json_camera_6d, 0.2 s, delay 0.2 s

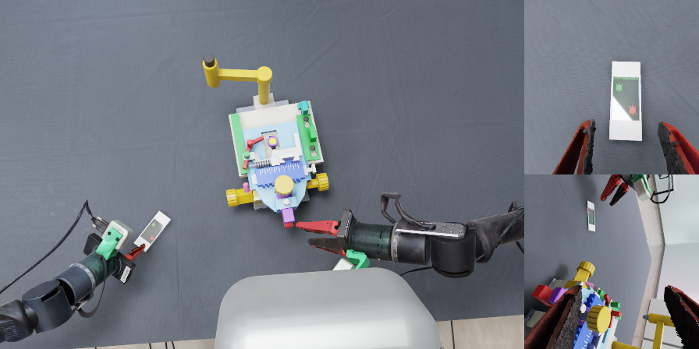R 86 100 794, -88 -4 47, -37 -55 -75, 55. L -274 142 964, 37 -33 87, 82 56 -14, 46. Camera 1035, 0 -26 -97
{"right": {"position": [0.086, 0.100, 0.794], "rotation": [-0.287, 0.836, -0.469, -0.373, -0.548, -0.749], "gripper": 0.055}, "left": {"position": [-0.274, 0.142, 0.964], "rotation": [0.439, -0.762, -0.476, 0.818, 0.558, -0.140], "gripper": 0.046}}

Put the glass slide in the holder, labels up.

{"right": {"position": [0.086, 0.100, 0.794], "rotation": [-0.286, 0.836, -0.468, -0.373, -0.547, -0.749], "gripper": 0.056}, "left": {"position": [-0.259, 0.135, 0.985], "rotation": [0.432, -0.755, -0.493, 0.812, 0.564, -0.151], "gripper": 0.045}}
